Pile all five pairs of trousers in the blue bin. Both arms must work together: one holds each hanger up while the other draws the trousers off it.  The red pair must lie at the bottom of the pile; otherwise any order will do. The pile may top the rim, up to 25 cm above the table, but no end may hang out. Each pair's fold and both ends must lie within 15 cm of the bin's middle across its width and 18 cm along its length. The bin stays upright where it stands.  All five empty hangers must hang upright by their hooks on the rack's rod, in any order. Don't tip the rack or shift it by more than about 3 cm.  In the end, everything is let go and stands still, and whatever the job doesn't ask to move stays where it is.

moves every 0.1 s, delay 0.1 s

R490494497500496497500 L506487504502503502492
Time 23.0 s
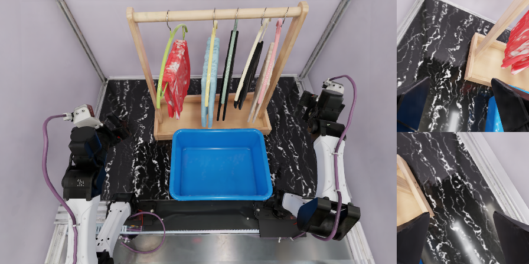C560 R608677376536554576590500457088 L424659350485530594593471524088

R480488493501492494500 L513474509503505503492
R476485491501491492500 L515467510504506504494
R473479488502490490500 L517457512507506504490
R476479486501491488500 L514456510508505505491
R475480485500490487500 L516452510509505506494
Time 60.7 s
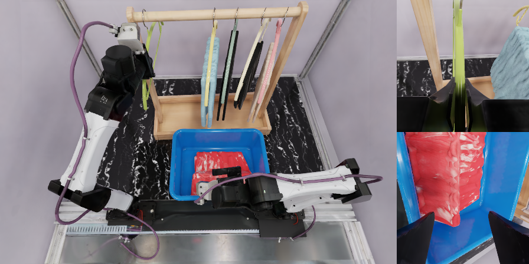C560 R522694312463578550496445583075 L458621392512515598599488490011

R501482499507501501500
R500482499507501502500
R500482499507501502500
R499484500506501502500
R498486502506501502500
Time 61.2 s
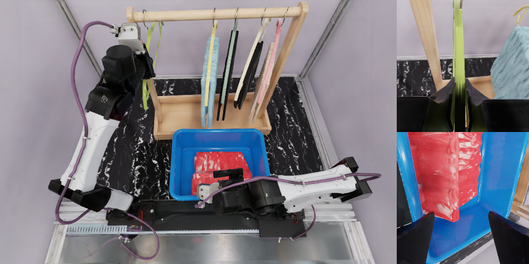C560 R523691310463577552496443582075 L458622392512515598599488490011

R498488503505501502500
R498489504505501502500
R498489503505500502500
R497489503505500502500
R498490503504500502500
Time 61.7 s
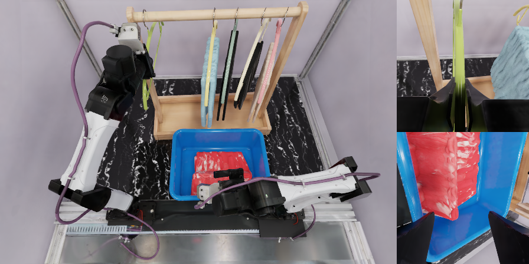C560 R523690311463576554497441581075 L458622392512516598599488490011

R499494503503500501500
R500497502
hold
hold
hold
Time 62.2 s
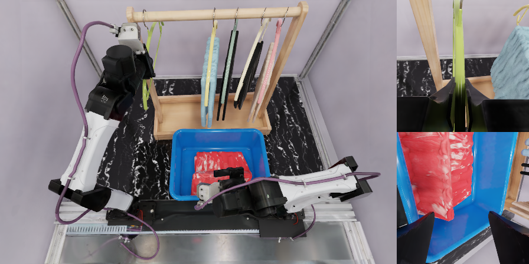C560 R522688311463574556498439579075 L458622392512516598599488490011

hold
R495486499503496500500 L499500500500500500531
R490472498507493501500 L499500500500500500531
R488466498508492502500 L500500500500500500528
R489462499510491502505 L499494497
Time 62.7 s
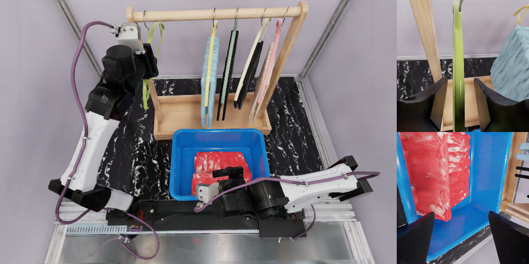C560 R519682310458571557496436577075 L458622392512516598599488490041

R491461501512492500505 L498489494
R490457501513491499500 L497484491
R492466501511493499500 L496485490
R493467501511492498500 L496487487
R494465500512492498500 L495491485
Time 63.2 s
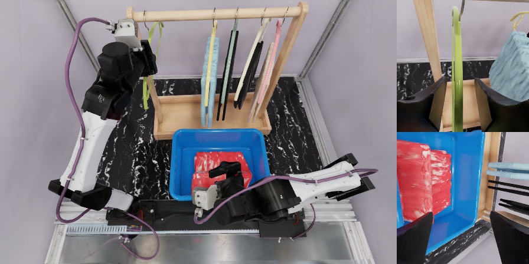C560 R515667309450563560492428569079 L457617390512513598599488490041

R491458499513491499500 L495490482
R493466499511493499500 L496491484
R494466500512493499507 L496493482
R494465499513492499507 L496495481497500501500
R491458497514491499505 L496494478497500501500
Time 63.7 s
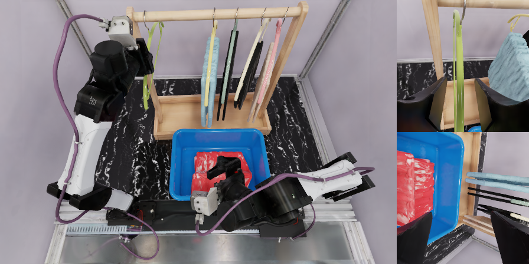C560 R511653307442554561487420558085 L456614386512514598599488490041

R493465498511493500500 L495492479
R493464497512493500500 L508491480501500501500
R493465496513493499500 L520493482502499502500
R491461494514492499500 L528492482504500502500
R492462495513493500500 L531492487506498503500
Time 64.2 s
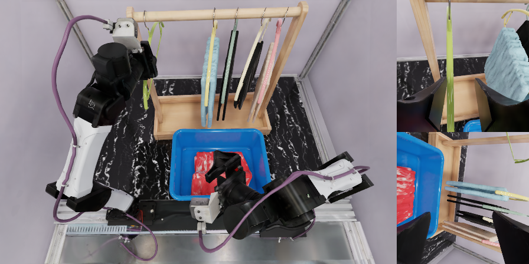C560 R507637304434544561484413546086 L464612380516514598598490485041

R494466497512494499500 L530492495507496503500
R495470497511494499500 L535494499508495503500
R496478498509496498500 L525497503506495503500
R498489499506497498500 L527500504506494504500
R499496500504499498500 L528499503506494504500
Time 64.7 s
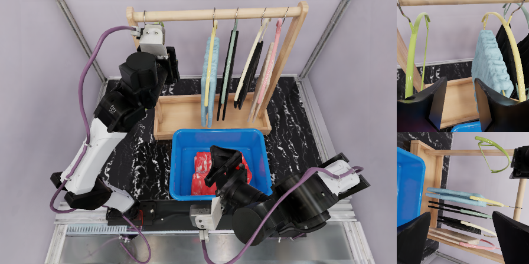C560 R506626303429537560483408536086 L478611379516507598599493484041

R499500500503499498500 L536498500508495504500
L530499500506497503500
L528501501506496503500
L525499501506495503500
R498501499 L527498498506496503500
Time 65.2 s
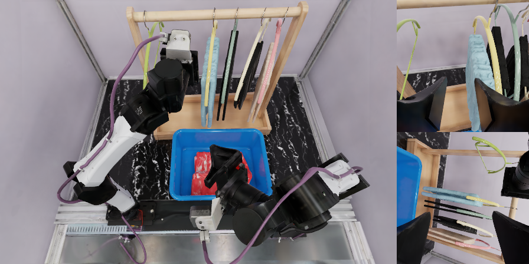C560 R506626303429536561481408533086 L492611378515500599599496485041

R498502499 L527500498505497503500
R498502499 L521502499504497503500
R499502499 L515501499503497503500
L512500498502497503500
L510501498502497503500
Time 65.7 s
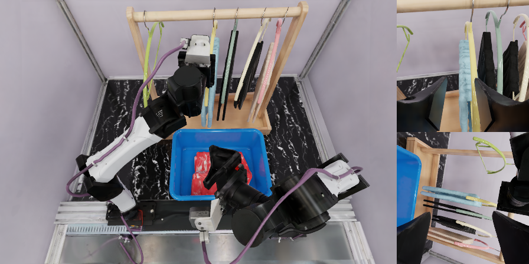C560 R505627303430537561480408532086 L501611378513495599599498487041

L510501498502498503500
L509499497502499502500
L508499497
L509501498501499503500
L508503498500499503500
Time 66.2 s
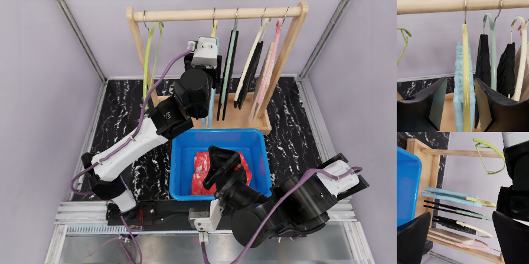C560 R505627303429536561481408533086 L504611377512493599599499488041

L506503499500499503500
L502500498
L501498498
L500499498
L501499498
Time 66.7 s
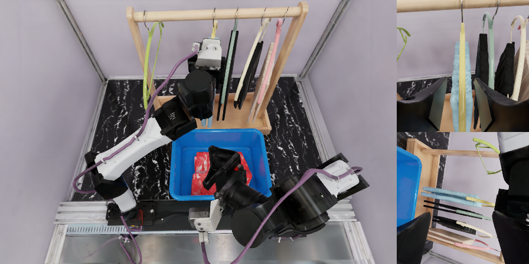C560 R505627303429536561481407533086 L506612378511493599599499489041

L501499498
L501499498
hold
hold
hold
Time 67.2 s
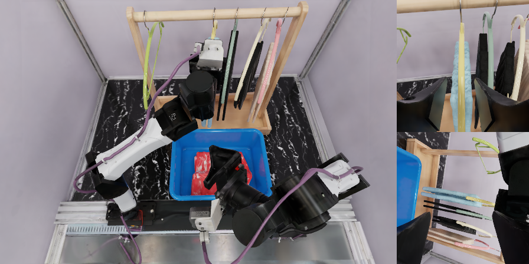C560 R505626303429536561481407533086 L506612377511493599599501489041

hold
hold
L500502500
hold
hold
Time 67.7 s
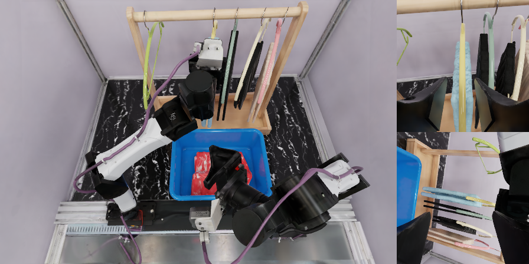C560 R505626303429536561481407533086 L506612377511493599599501489041

hold
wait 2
L501506511
L503512522
L505518532
L507523539
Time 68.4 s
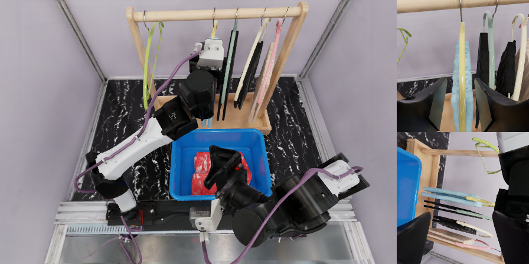C560 R505626303429536561481408533086 L506613380511493599599502489041

L508524539
L510522535
L509515527501503497500
L507510522501503496500
L504506515501502496500
